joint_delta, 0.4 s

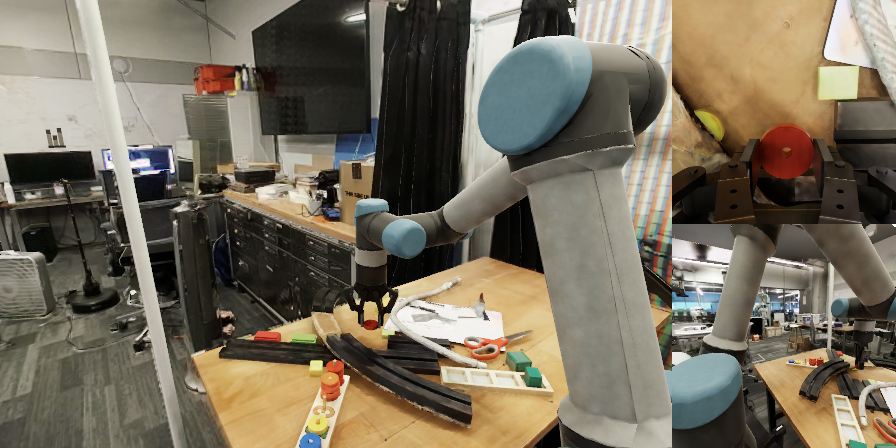R joints -197 -70 108 -128 -90 35, 568 -33 70, 0 0 -100, -79 -62 0, 34. Camera 31 547 524, 73 -64 -25, -66 -75 -2

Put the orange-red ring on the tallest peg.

R500478484536500500466
